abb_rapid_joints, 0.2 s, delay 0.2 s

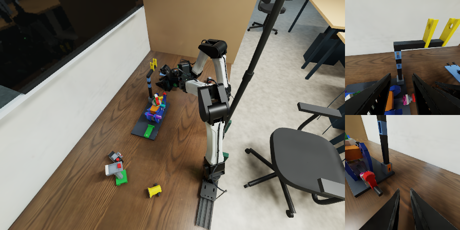R joints -24 115 39 48 -59 -32, 416 -279 73, 77 59 -25, 63 -76 13, 21. L joints -56 117 86 3 -44 -20, 408 -143 201, 94 -13 -32, -15 -99 -2, 42. Camera 117 508 782, 19 -59 -79, -95 -31 0
T_ROB_R: MoveAbsJ [-24.4,115.1,39.1,48.2,-58.9,-32.3], vmax, fine, tool0;
T_ROB_R: g_MoveTo 21.3;
T_ROB_L: MoveAbsJ [-56.1,116.9,85.7,3.2,-44.4,-19.7], vmax, fine, tool0;
T_ROB_L: g_MoveTo 42.0;

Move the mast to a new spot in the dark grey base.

T_ROB_R: MoveAbsJ [-26.3,117.8,40.1,50.3,-57.9,-35.8], vmax, fine, tool0;
T_ROB_R: g_MoveTo 20.6;
T_ROB_L: MoveAbsJ [-56.4,122.5,90.9,4.2,-53.5,-22.3], vmax, fine, tool0;
T_ROB_L: g_MoveTo 43.0;
